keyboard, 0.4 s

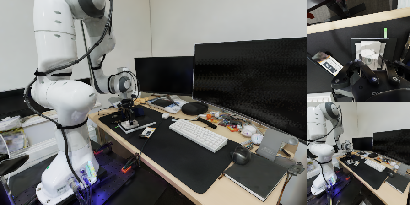R -176 443 887, 0 100 0, -53 0 85, 49. Camera 489, -1 33 94, 100 4 0

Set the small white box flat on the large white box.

> w1 x1
